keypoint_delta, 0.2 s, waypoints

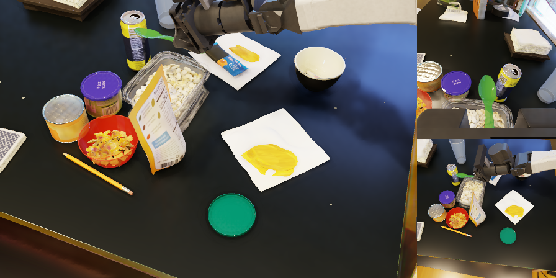R -54 531 699, -77 44 46, 42 -19 89, 14. Camera 712, 0 76 65, 100 0 0

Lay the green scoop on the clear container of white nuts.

R493538513498494499485500476
